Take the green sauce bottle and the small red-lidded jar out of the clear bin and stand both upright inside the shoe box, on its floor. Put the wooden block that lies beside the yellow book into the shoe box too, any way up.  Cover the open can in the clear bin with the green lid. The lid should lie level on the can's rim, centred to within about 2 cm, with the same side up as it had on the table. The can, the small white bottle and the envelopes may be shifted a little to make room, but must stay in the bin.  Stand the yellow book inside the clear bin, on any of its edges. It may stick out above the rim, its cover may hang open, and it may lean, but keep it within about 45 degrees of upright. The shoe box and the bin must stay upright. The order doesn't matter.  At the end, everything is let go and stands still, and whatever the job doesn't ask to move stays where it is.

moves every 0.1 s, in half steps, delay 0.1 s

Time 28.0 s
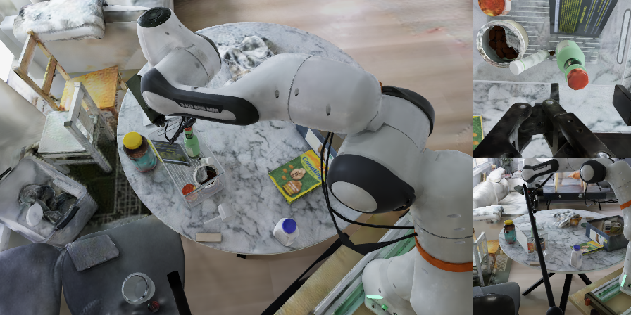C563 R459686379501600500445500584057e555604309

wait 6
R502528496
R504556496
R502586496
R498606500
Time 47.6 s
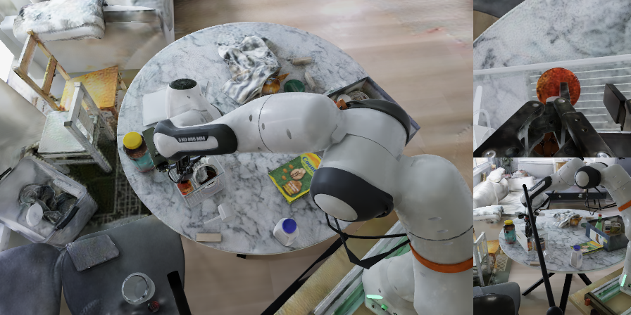C563 R453727349486594469459523588040e549610308

R507502507498494496500
R507484507498494496500
R514472501500488502500
R518460498501482506500
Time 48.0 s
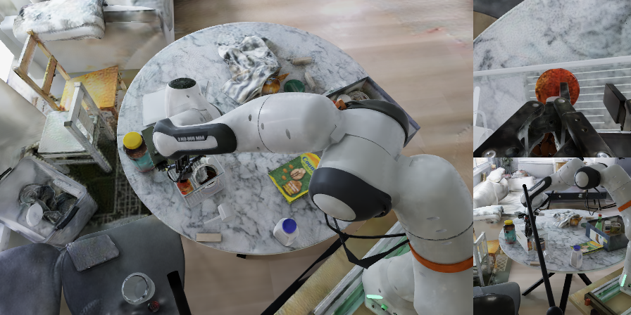C563 R452727350486594469458522588040e549610308

R527454493504470517512
R538450486505462525512
R542450482505464529515
R544454478505468527506
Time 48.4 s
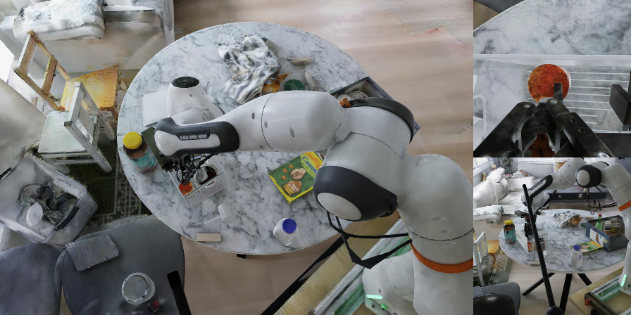C563 R453724350482594470446516582052e551608308

R538460480504478519505
R532466483503486510500
R524470486501492506500
R517474488500494504500
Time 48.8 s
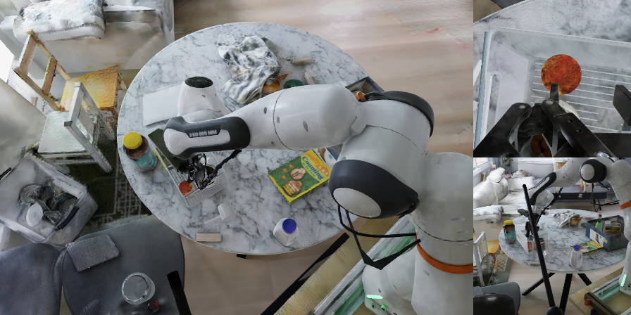C563 R456722348478593470437510577058e555603307

R513476491500496504500
R513476493
R511478495
R508482497
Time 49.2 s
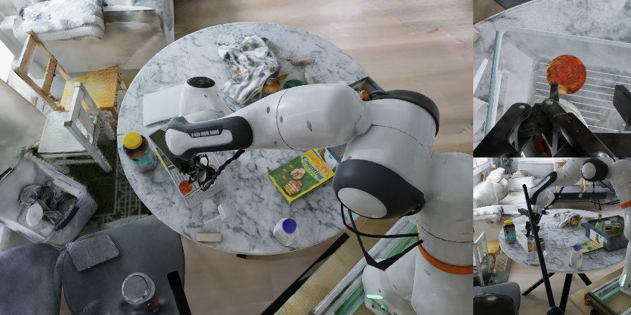C563 R457721347477593470435509576058e556601306

R506490499
hold
R500504498
R498506500
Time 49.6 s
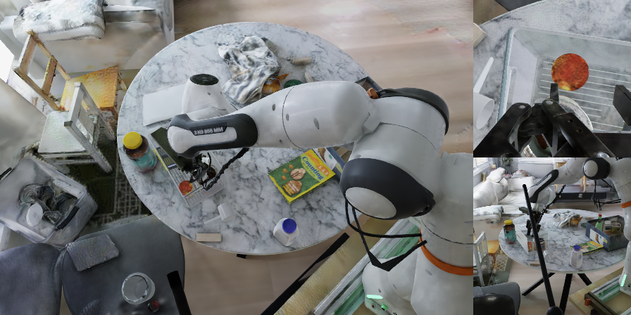C563 R458718347477592470435508575058e558600306

R496504502
R496504502
R496504504
R496502504
R496502504
R496504504
R496502504
R496502502491500493500
R498502500482500484500
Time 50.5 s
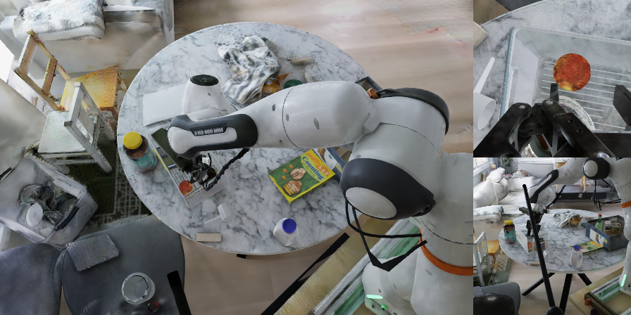C563 R459719347477592469435509575058e558600306

R497514494476500479500
R495528491476502475500
R491546489484502480500
R490558485491502485500
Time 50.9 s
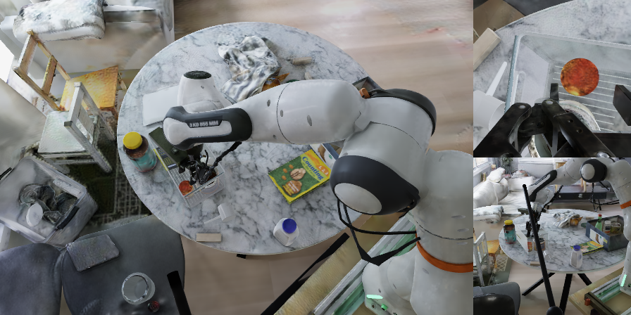C563 R458720345483590460435520573058e555604309

R492558481495502487500
R492552477499502490500
R490542479501502492500
R488534485503504494500
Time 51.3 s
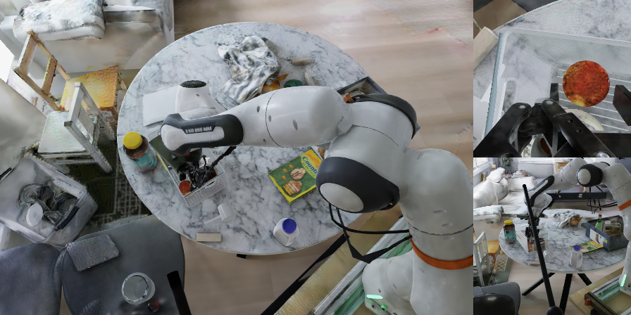C563 R458729342486589456435525571058e552609311

R489522493503504494500
R490512497503504494500
R492506501502506496500
R492502503502506496500
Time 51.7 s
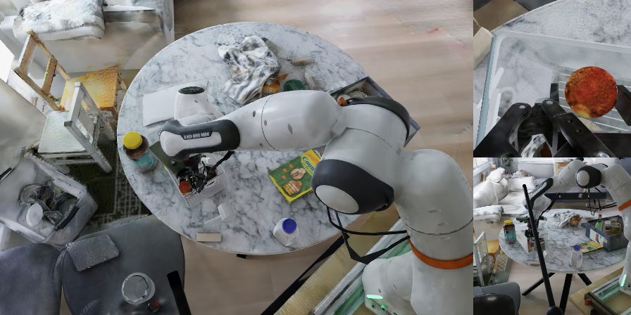C563 R458732340487589456434526571058e551611311

R492502501502506496500
R492502501502506496500
R494504501502504496460
R496504502502502496460
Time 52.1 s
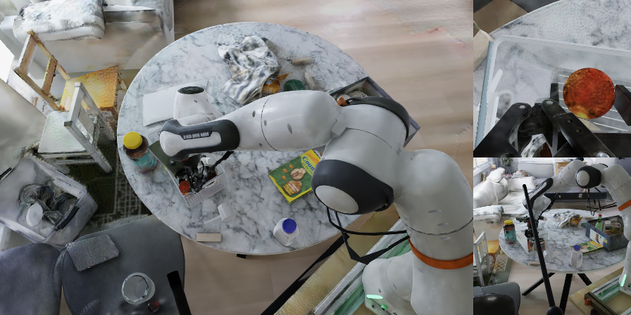C563 R457731340487589456436526572056e550611311

R500506502502500496460
R502506504502500498460
R504506504502498498460
R504506504502498498460
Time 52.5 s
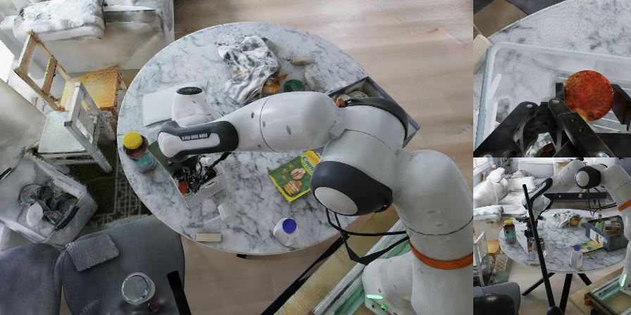C563 R456731340487589456437526573049e550611310

R504506504
R504506504
R504506502
R504506502
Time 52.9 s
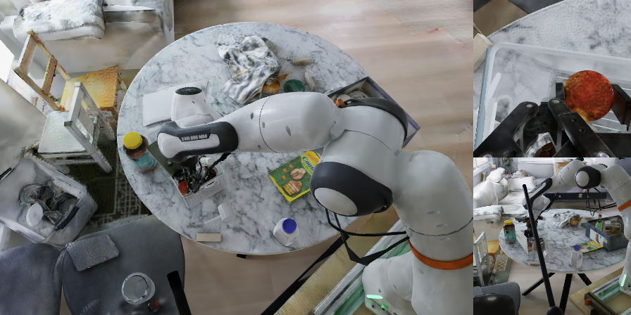C563 R456731340487589457436526573049e550611310

R510488505
R515472510
R517442508
R518412504
R522378498
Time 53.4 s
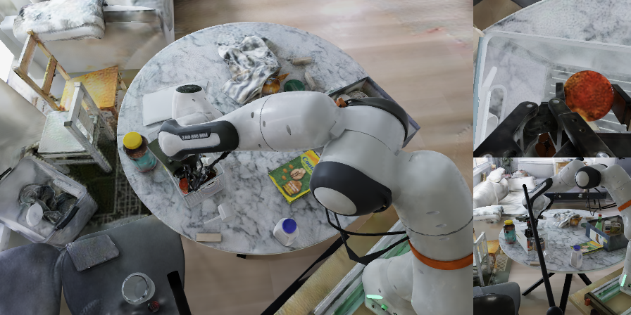C563 R457731343488590459437525573048e550611310

R527352495
R538332498
R548324501
R552340499
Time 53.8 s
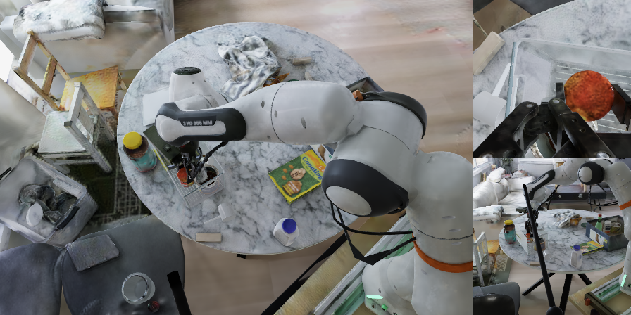C563 R458715346488590459437525574048e554605308

R553360497
R541404490
R532442483494498499490
R524468478494498499490
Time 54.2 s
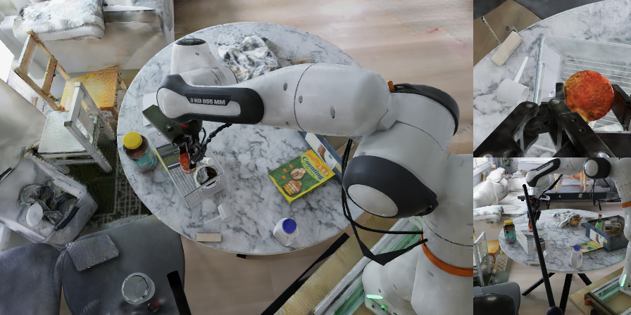C563 R462698349487591460437524574048e560598306

R523478476494498499490
R521478476494498499490
R518476478494498499490
R516476480
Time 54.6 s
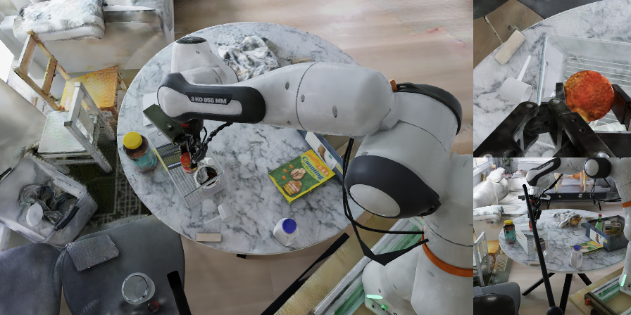C563 R463697348488590459437525573048e560597305

R514478485
R509484489
R507492495
hold
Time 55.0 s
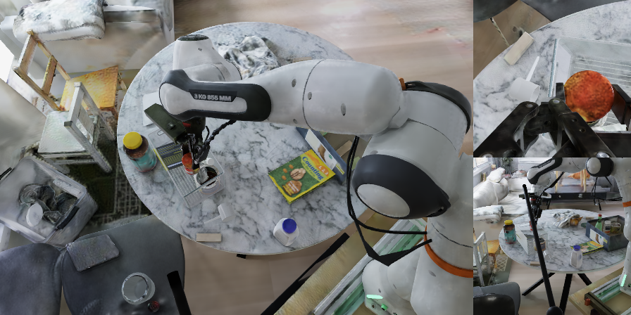C563 R465694346489590458437526573048e562596305

hold
R496504502
R494504501
R494502503
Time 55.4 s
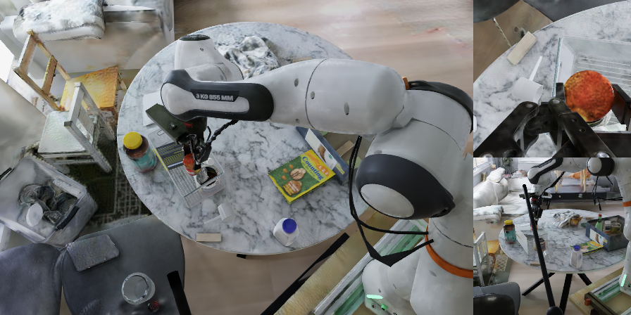C563 R466694345489590457437527573048e563595304

R494502503
R494502503
R494502503
R494502503
R494502503
R521502508502502502490
R551500513
R602500523504504504490
R648496527505506507490
R684490527507506509490
R703484521509508509490
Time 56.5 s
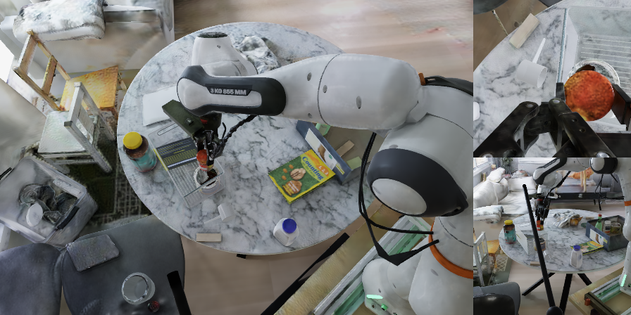C563 R478696351488590458439526574048e569591303

R710484514509508511490
R710484508511506511490
R709488506511506509490
R707490505511506509490
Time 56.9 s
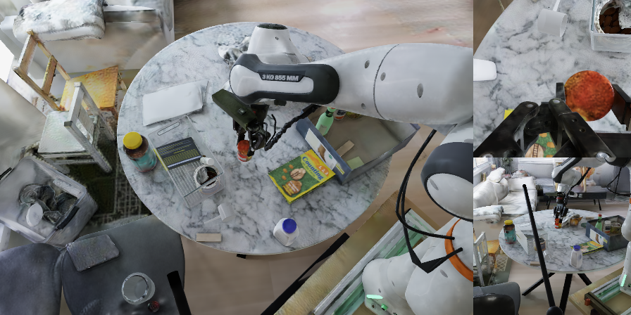C563 R508695357483591461442523578048e583582297

R704492509511504507490
R704492513513504507490
R701494521514502505490
R698494527512502505490
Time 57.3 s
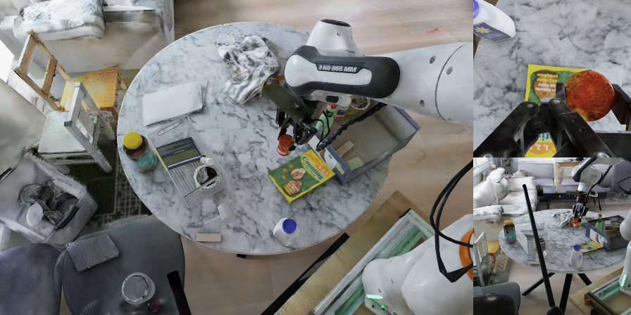C563 R538694362479591465445519581048e596577289

R693496538512500503490
R688498548510500503490
R681500557506498503490
R678500565
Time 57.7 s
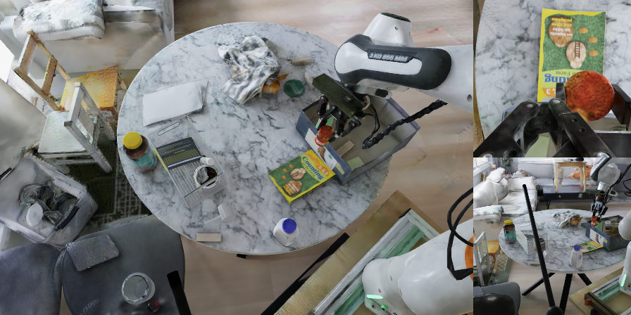C563 R567693370475592470448513584048e604575286

R675500574500494500490
R674502586498492498490
R667522592496492496490
R661542593495490493490
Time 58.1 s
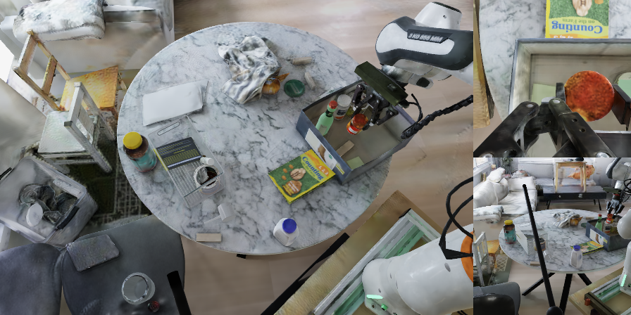C563 R593693380472592473449509585048e606577291

R619588573495490493490
R575626552494492495490
R535652532494492497490
R516664524496494498490
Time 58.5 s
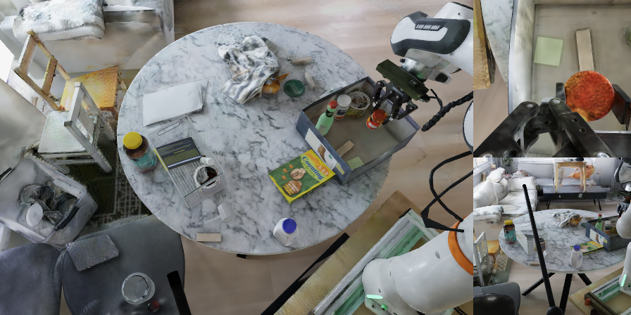C563 R611704389474592472448511584048e603582306

R508640519
R508614517
R508582517
R508562519
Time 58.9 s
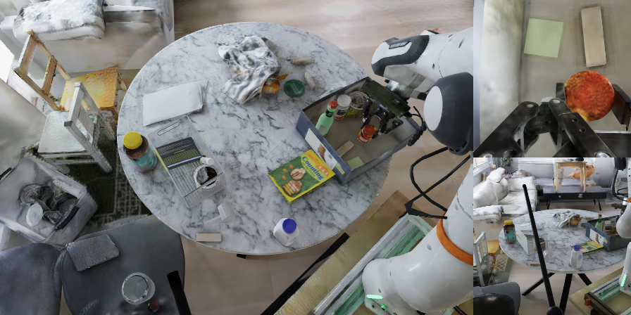C563 R611725389476592469447515583048e598590319

R508536519506496501490
R508518517506496501490
R507506515
R505500515
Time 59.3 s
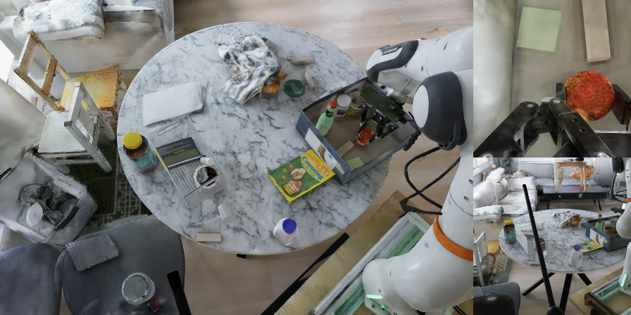C563 R612731390476592469446515583048e597593323

R505500513
R505502509
R504502504502500500518
R502502502500500500518
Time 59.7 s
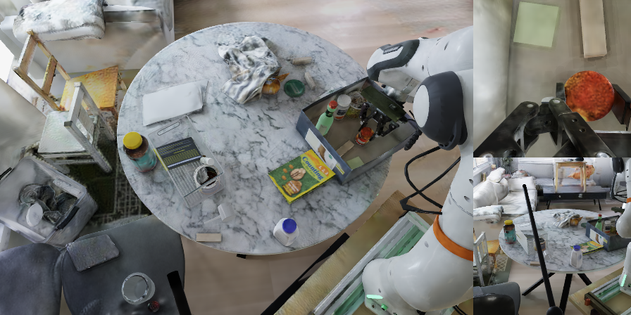C563 R612731391476592470446513583048e597593323

R500502500500500500518
R500502500500500500512
hold
hold
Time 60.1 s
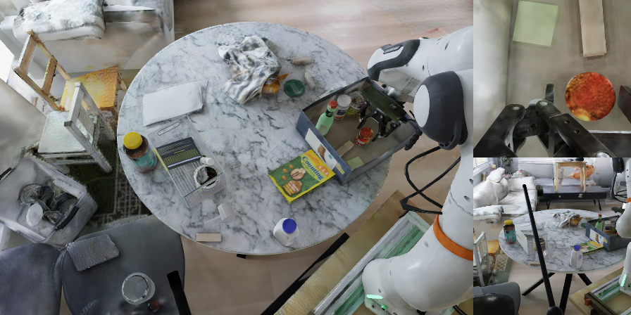C563 R612731391476592471446512583065e597593323

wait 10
R500472500
R500444500
R498390498
R499344490
R484310498496506498500
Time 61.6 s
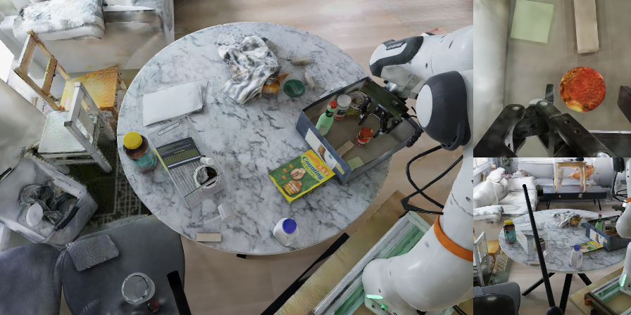C563 R613726394476593472445511583065e598591321

R467296509499512494500
R431346545504524484506
R402404576506536477506
R383468598505544472510
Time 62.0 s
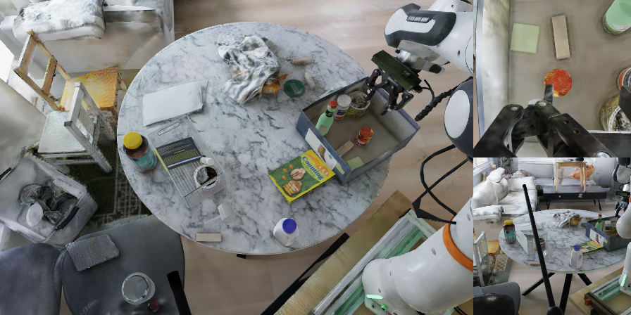C563 R608700401475594478451507587070e600585311

R377510616505546468505
R380534632508548465508
R383542643510550465500
R386546649511550467508
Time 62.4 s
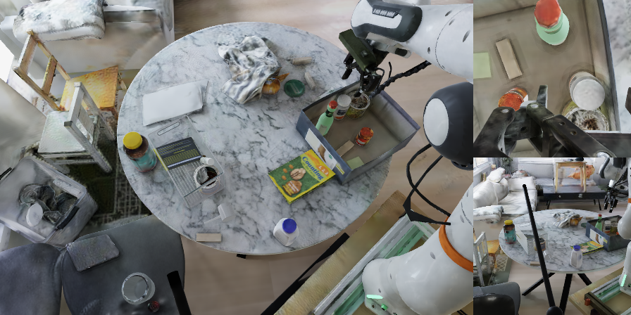C563 R588697418483598488472507596079e593588314

R388546651513550467505
R405564641511544471505
R418584630511536475500
R446608609506524483500
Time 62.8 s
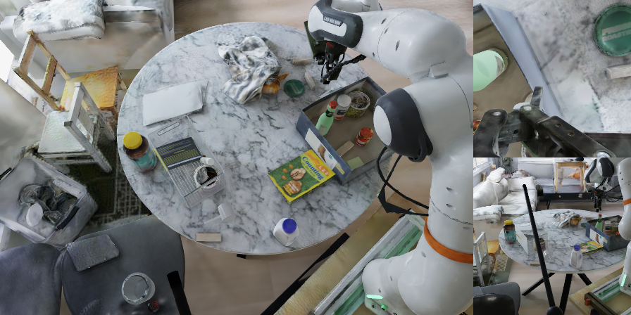C563 R571704437493600497494502600087e581600325

R466626591503516488500
R479628570503510492500
R484624559502508496500
R484604543502508498500
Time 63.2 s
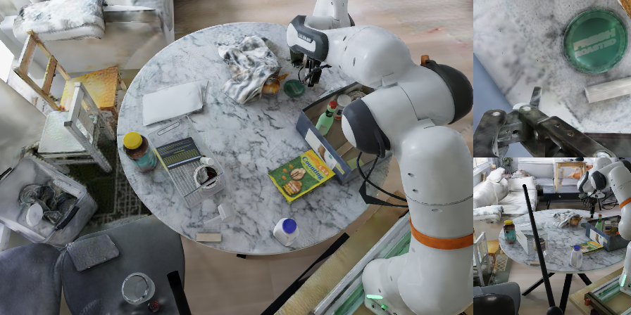C563 R565723448499600499500501600087e575616336

R479588530502506498500
R482550520
R482520514
R487498513
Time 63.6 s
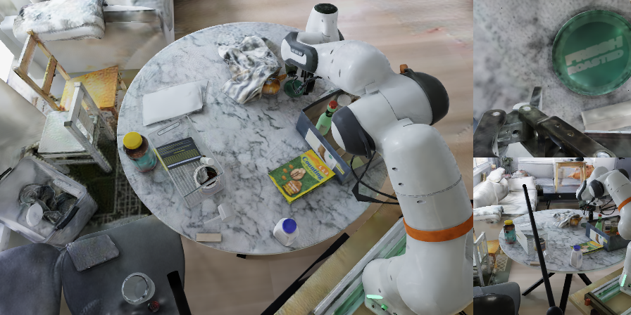C563 R564737451500600499501501600087e574627341

R489488511502506500500
R491488507500506500500
R494494501
R496500498
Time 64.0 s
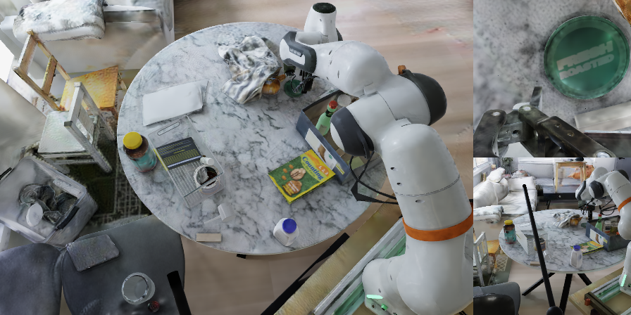C563 R563736453500600501502499600087e574628341

R499504494
R501504494
R503502494
R502500496
